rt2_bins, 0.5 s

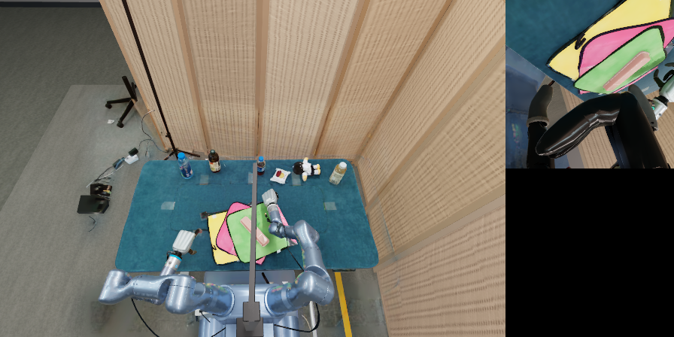R 540 -139 22, 0 0 -100, 93 37 0, 29, tips -28 98 107, -45 126 133, -48 85 91, -60 85 75, -70 83 58. L 272 258 143, 10 -67 -74, 90 -25 35, 85, tips 36 74 131, 51 148 135, 49 82 88, 57 80 67, 73 82 57. Camera -132 4 1418, 55 -2 -83, -1 -100 1

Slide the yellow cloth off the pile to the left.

0 81 127 161 129 129 159 63 123 120 139 129 144 129 128 128 128 128 128 128 128 128 128 165 123 108 179 119 68 42 128 128 128 128 128 128 128 128 128 128 128 128 128 128 128
